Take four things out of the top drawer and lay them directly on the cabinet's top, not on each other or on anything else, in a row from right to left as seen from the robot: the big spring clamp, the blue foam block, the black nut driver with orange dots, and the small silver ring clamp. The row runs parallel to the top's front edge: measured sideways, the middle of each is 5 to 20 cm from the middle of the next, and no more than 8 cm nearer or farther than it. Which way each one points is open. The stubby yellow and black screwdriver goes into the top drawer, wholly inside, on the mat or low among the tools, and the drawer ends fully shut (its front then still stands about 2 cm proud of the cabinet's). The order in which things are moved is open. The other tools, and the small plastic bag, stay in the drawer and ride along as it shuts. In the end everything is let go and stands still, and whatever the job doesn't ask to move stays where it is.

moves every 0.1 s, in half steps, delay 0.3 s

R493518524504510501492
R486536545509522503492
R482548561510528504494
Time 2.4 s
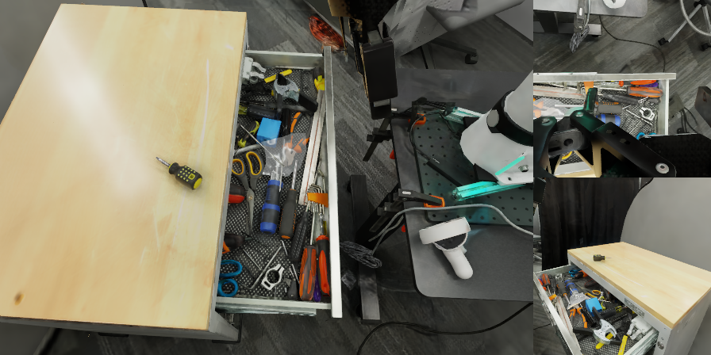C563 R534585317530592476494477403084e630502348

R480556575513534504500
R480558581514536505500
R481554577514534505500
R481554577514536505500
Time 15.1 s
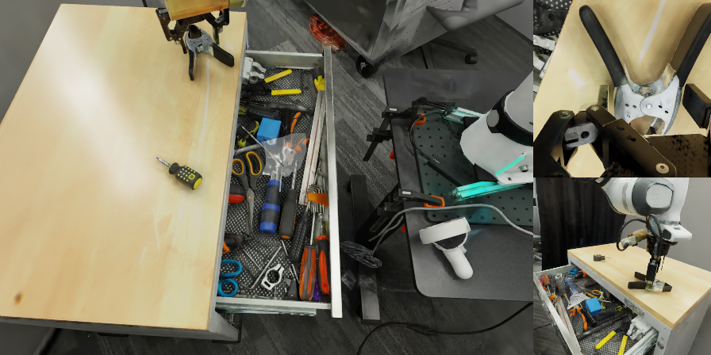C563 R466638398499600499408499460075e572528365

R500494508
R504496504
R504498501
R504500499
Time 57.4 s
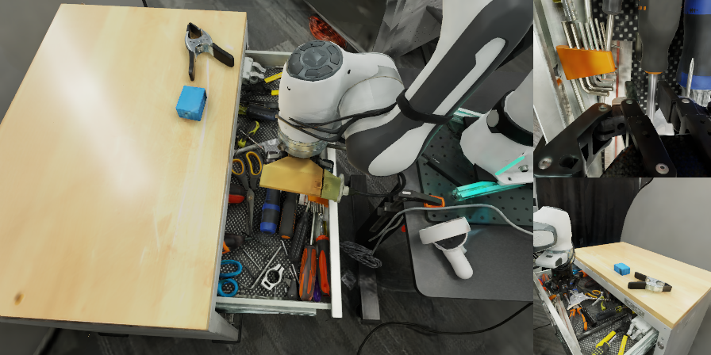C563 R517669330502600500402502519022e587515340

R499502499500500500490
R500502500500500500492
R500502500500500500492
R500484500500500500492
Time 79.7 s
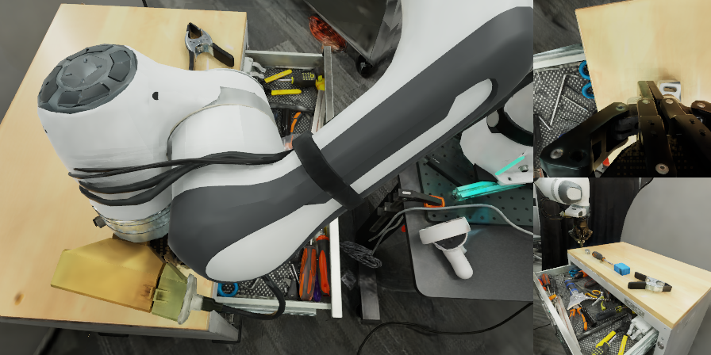C563 R469632278496599487403500523000e579527321

R602496541507494501500
R607496543507494501500
R615498545507494501500
R598498537507494501500
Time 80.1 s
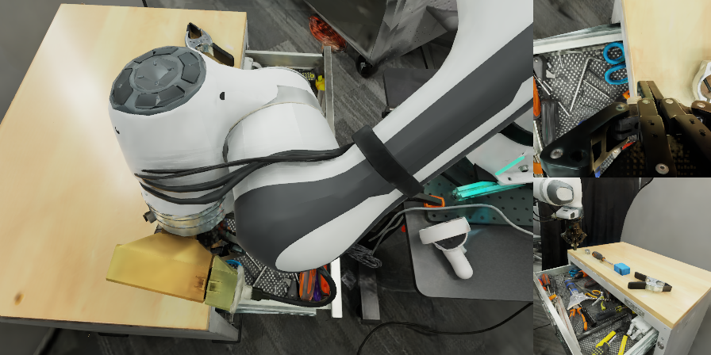C563 R480634281497599489402499521000e586520324

R601496537506496503500
R605498538506496503500
R614500541507496501500
R597498536
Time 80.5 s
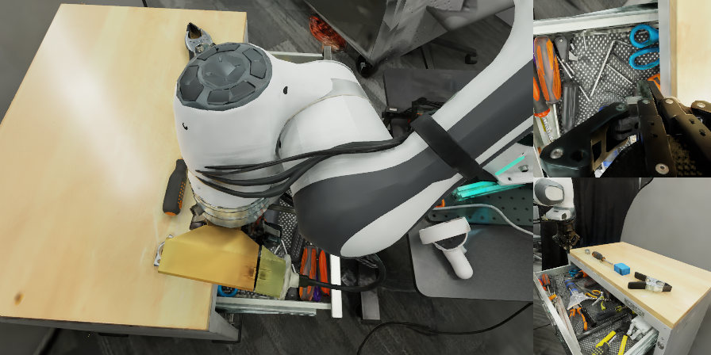C563 R490636285497600491402498518000e592515327

R599496536
R601496537506498503500
R611500541506498503500
R595498534
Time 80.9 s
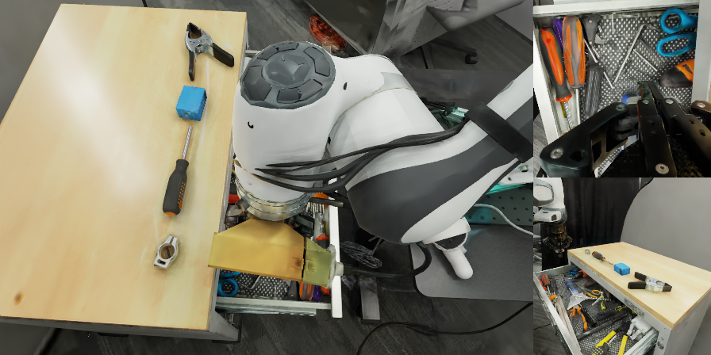C563 R502637288497600493401498515000e598511331

R599498533503498503500
R602498536503498503500
R612500537506498503500
R594498530
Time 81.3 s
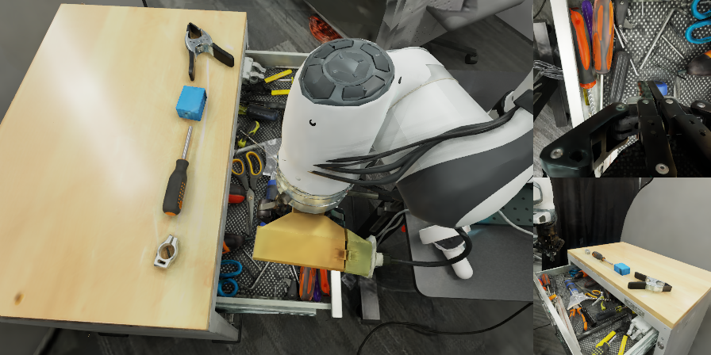C563 R513638292496600496401497512000e605507336

R597502530503498503500
R599506530503496503500
R608514533503496503500
R592510526
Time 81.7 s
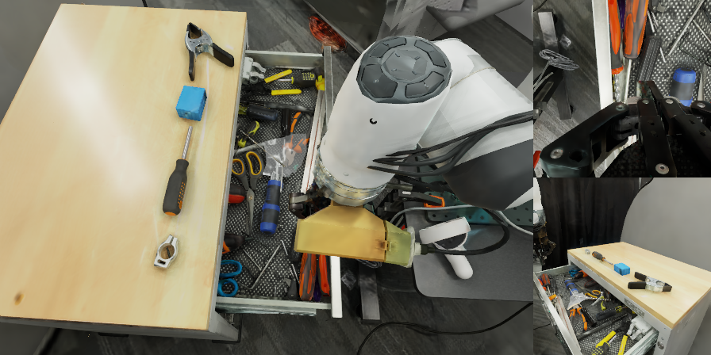C563 R525640296496600498401496510000e611505341

R585524524503498503500
R578540523
R570546523
R551564519
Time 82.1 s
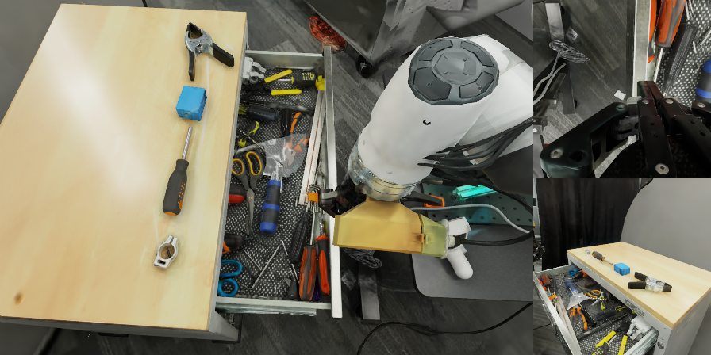C563 R536642299496600500400496507000e616503346

R533578515
R519574513
R502580510
R489582509
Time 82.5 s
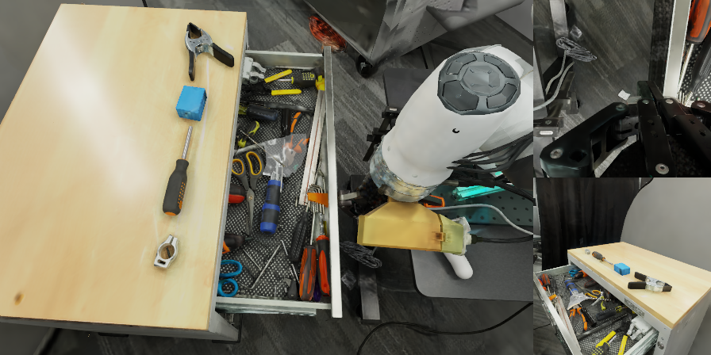C563 R544650301495600499400495506000e616504345

R476564507
R468546505
R465526502
R465512502
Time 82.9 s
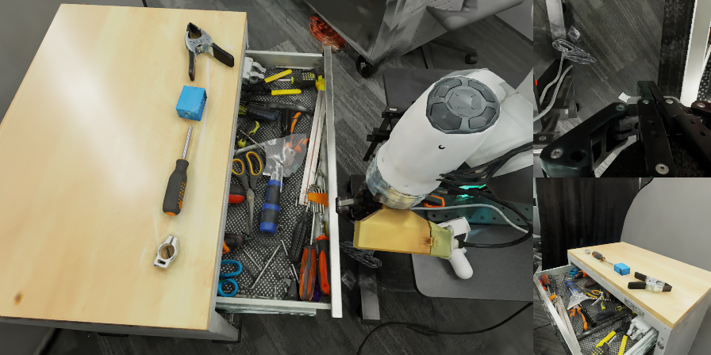C563 R543660302494600499400494508000e609506339

R468506505
R472504506
R470504507
R462502508
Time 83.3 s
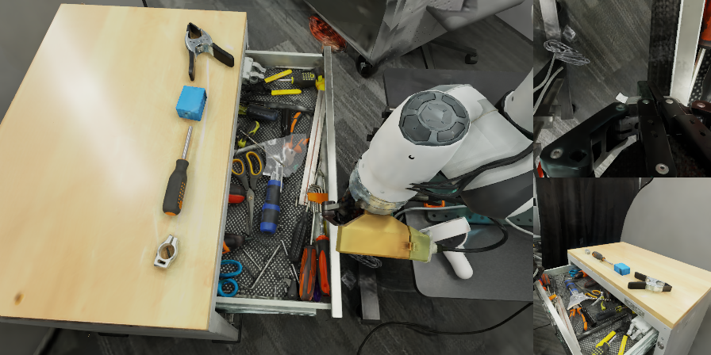C563 R539663302494600500400494508000e604508334

R446500509
R435498509
R415498512503500506500
R401498512503500511500
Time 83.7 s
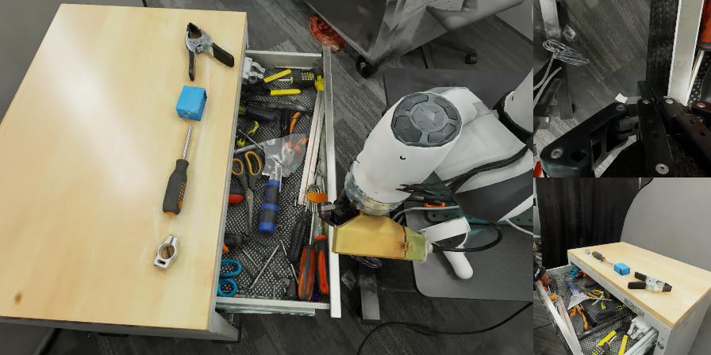C563 R537663302495600500400495507000e602509333

R387498513503500517500
R377498514503498523500
R369496514503498528500
R364496516503498531500
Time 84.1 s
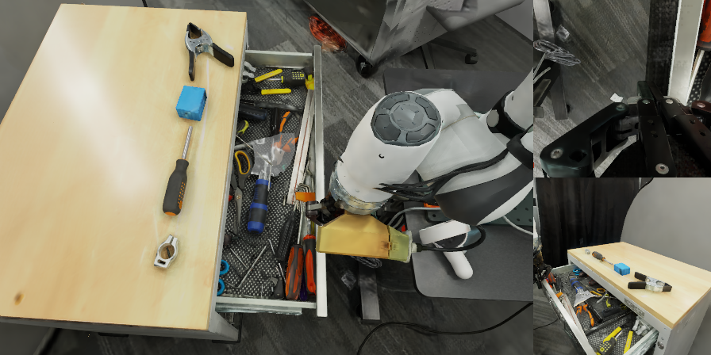C563 R529663303493600500401493508000e599510331

R364496516505500532500
R367496516505500532500
R369496514505500532500
R371496514503502531500
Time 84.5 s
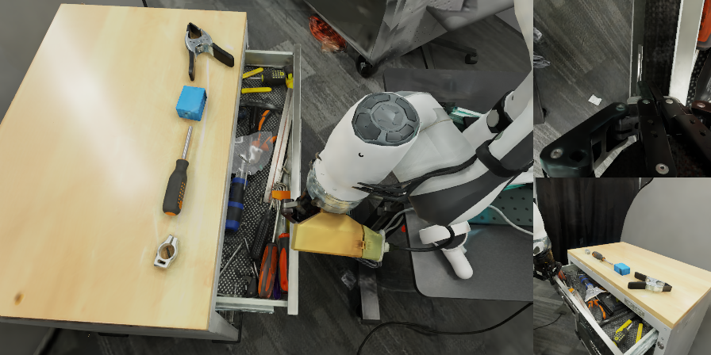C563 R515663304482598501402482506000e595513328

R379494513505502527500
R387494513505502524500
R400494511503502517500
R411494511502502513500
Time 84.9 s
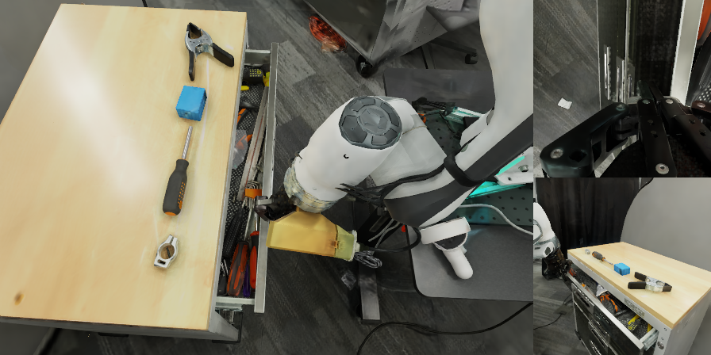C563 R503663305471596501404471506000e590517324

R420494511502502510500
R428494511501500507500
R442496511
R446496509
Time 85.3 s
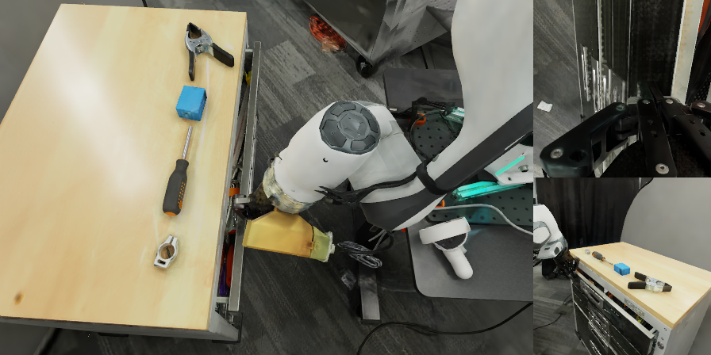C563 R492663305465594503407465506000e586521321

R449494509
R444492509
R436490511
R432490512503500506500
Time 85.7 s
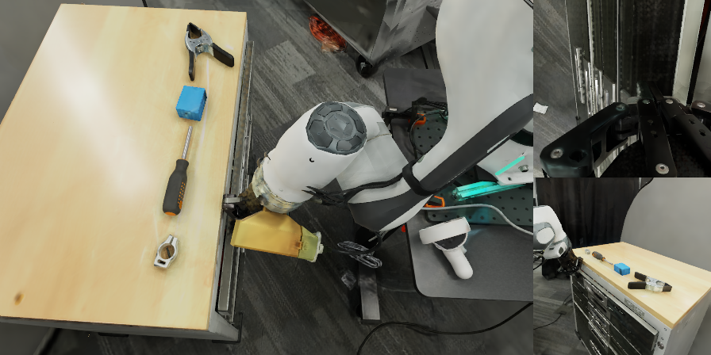C563 R489663306465593502407464507000e584522321

R427488512501500507500
R424488512503498508500
R424486512503498508500
R422486514502498510500
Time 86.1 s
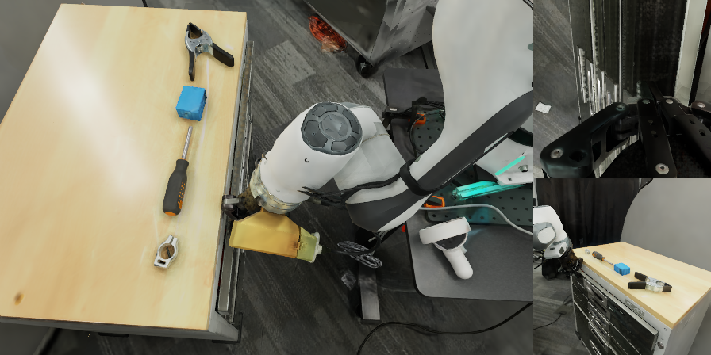C563 R489664305466594503406466507000e584522322

R422484514502500510500
R422484514503500511500
R422484514503500511500
R422484514502500513500
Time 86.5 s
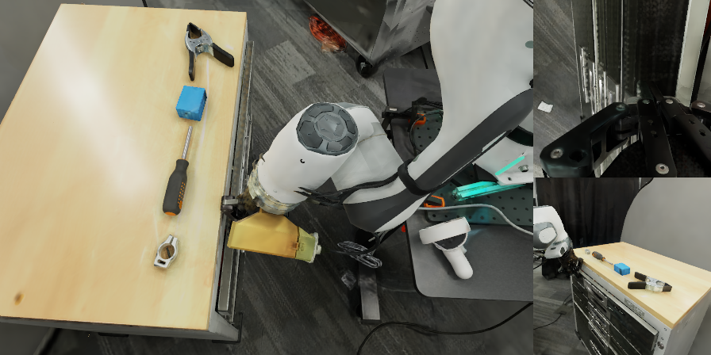C563 R489664305468595502406467507000e583522322

R422484514502500513500
R422484514502500513500
R453486510502500513500
R483488506502500513500
R486488506502500513500
R516488501502500510500
R547488498500500508500
R551490497
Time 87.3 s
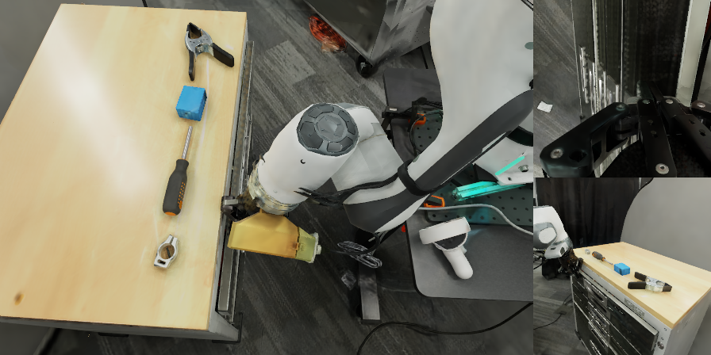C563 R489664305467594503406467506000e584522322

R575476495500502503540
R589456495500502500540
R598432495499502499540
R606418492496502499540
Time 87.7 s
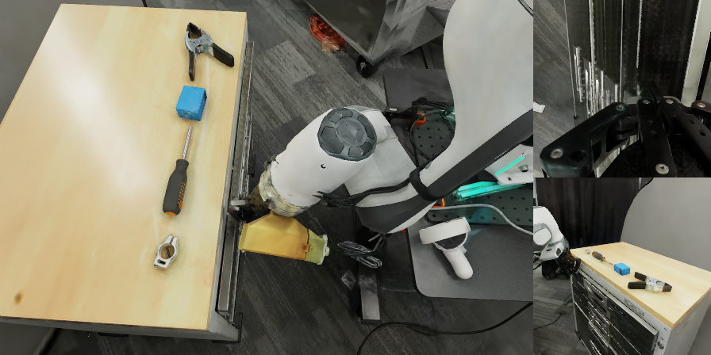C563 R491664305463593503407462505001e587522319

R592436495493502496540
R575462498493502493540
R557486505496504490540
R538496509497504492539
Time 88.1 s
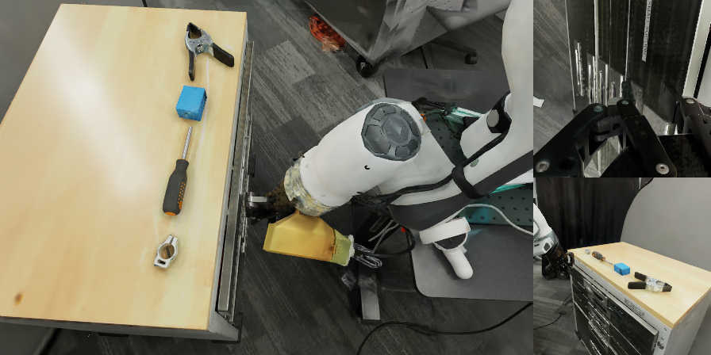C563 R499656304459591505409459504033e596517316

R531500508497504492530
R528500505499502493522
R523498503499502493513
R516496501499502496505
